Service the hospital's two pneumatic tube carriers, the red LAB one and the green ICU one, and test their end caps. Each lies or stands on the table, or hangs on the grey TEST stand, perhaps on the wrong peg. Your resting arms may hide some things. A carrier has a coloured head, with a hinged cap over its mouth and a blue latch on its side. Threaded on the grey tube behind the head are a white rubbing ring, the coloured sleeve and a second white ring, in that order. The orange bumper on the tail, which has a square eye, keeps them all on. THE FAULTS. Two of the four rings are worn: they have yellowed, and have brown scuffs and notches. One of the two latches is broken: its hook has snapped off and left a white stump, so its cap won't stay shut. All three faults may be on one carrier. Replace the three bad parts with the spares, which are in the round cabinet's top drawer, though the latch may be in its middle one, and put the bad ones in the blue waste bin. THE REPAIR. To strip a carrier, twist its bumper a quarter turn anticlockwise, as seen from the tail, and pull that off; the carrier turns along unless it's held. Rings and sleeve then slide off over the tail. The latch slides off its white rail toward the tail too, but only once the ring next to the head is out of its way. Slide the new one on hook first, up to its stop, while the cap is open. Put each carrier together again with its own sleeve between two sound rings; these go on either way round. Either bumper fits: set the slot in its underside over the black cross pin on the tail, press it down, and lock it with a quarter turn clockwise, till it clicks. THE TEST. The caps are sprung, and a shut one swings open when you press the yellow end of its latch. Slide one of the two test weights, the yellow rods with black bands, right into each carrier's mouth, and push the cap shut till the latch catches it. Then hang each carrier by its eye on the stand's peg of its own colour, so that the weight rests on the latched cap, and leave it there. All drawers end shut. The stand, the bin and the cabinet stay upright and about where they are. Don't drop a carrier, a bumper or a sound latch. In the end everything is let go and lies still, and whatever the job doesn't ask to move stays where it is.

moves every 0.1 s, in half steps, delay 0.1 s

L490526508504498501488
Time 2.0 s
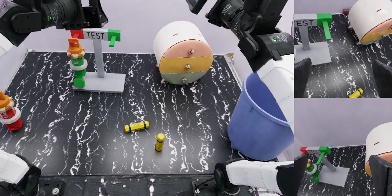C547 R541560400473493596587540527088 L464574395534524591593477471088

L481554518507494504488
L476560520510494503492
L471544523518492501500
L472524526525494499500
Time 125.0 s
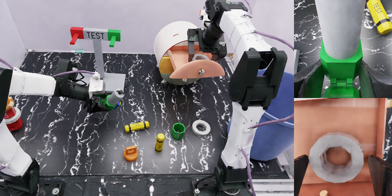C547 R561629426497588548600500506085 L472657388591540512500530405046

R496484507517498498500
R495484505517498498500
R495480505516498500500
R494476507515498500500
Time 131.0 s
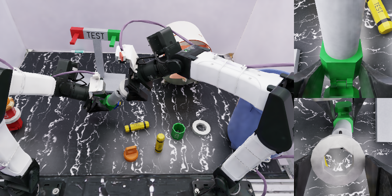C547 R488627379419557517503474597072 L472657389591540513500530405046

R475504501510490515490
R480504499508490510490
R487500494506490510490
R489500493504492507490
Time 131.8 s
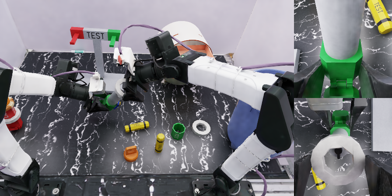C547 R485628379416552516501471596072 L472657389591540513500530405046

R497494497
R498492499
R502494501
R502494501
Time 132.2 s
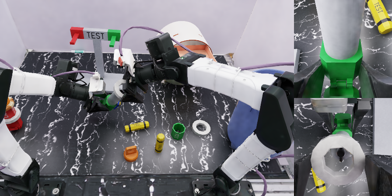C547 R485628379415551515499471596073 L472657389591540513500530405046

R504496501
R504496501
R504496501
R502496501
hold
R502496501
R502496501
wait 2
R495498503501500502490
R490500508503500505490
R490500508503500505490
R487506509503500505490
R487512509
R487518509
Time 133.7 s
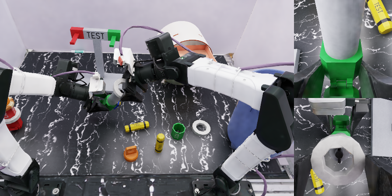C547 R484627380414549516499469595073 L472657389591540513500530405046

R487526509
R485534508
R486538506
R488538505
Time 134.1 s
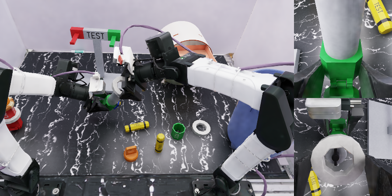C547 R483626381414548517500467594073 L472657389591540513500530405046

R491534504
R491532502
R491530502
R494532500
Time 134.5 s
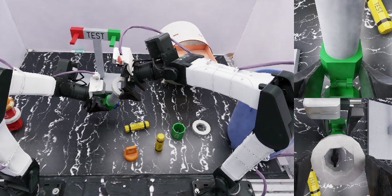C547 R482627381414547516500467594073 L472657389591540513500530405046

R494528500494500498490
R498518499
R498504501
hold
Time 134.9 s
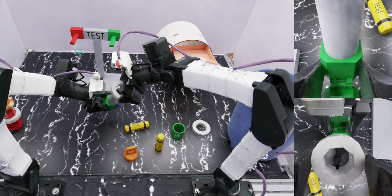C547 R482631381414549515499469595073 L472657389591540513500530405046

hold
hold
hold
hold
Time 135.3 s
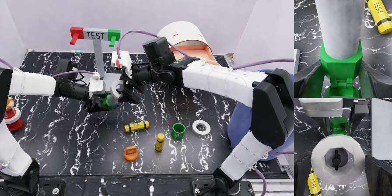C547 R482631381414548516500469595073 L472657389591540513500530405046

R501504498
R501506498
R501510498499498502490
R500510500
R498508499
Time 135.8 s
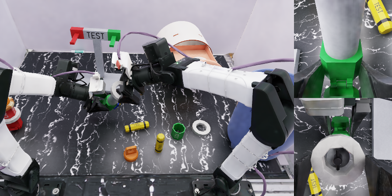C547 R482632381414549515499470595073 L472657389591540513500530405046

hold
hold
hold
hold
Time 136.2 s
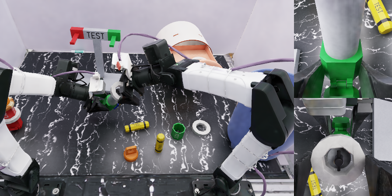C547 R481632381413548515499469595073 L472657389591540513500530405046

hold
hold
R499508504
R496512505
R494516507
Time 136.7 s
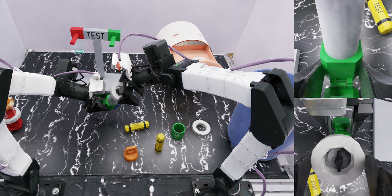C547 R481633381413548514499470595073 L472657389591540513500530405046

R492518506499498502490
R490520508
R487524509
R483528510
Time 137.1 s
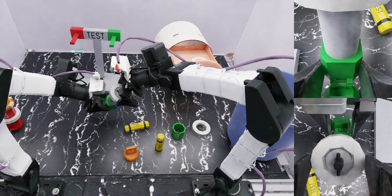C547 R480637382413547514499470595073 L472657389591540513500530405046

R480530511
R478532511
R480532511
R485522508
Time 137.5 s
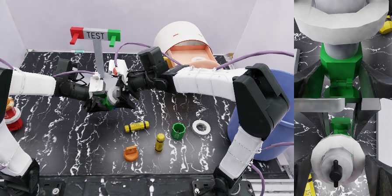C547 R477642384413547513498471596073 L472657389591541513500530405046

R487518509
R488514507
R487516509
R488514507
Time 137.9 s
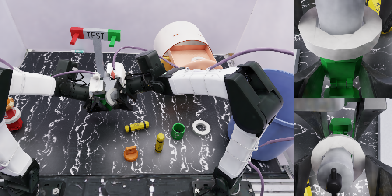C547 R475645385413547512498471596073 L472657389591541513500530405046

R490512508
R490512508
R490512508
R490512508
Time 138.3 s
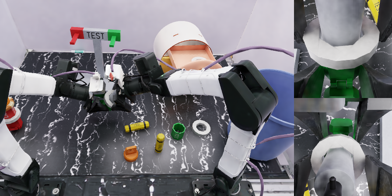C547 R474648385412547512498471596073 L472657389591541513500530405046

R494508507
R496502505
R497498503
hold
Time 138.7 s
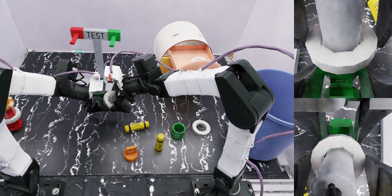C547 R473649386412547512498471596073 L472657389591541513500530405046

hold
hold
hold
hold
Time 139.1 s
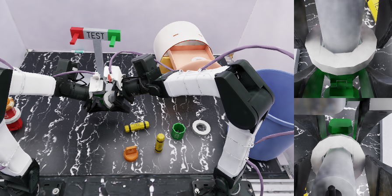C547 R473649386413547513499470595073 L472657389591541513500530405046

hold
hold
R499498502500500500515
R500498500500500500515
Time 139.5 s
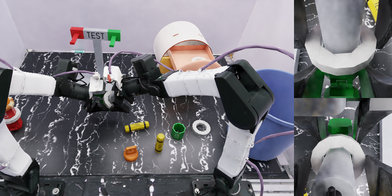C547 R473649386413547514499470595073 L472657389591541513500530405046

R500498500500500500515
hold
hold
hold
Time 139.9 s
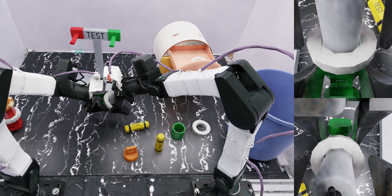C547 R473649386413547514499470595086 L472657389591541513500530405046

hold
R516482496
R532466490
R567460489
R599456486
R632480487494508492500
R644510481486514482500
